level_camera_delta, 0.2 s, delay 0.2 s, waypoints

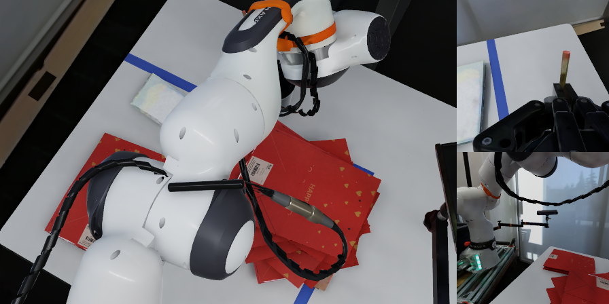R 52 1057 739, -56 66 51, 70 4 72, 7. Camera 1251, 0 91 40, 100 0 0

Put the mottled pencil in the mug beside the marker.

R514540485503499497493
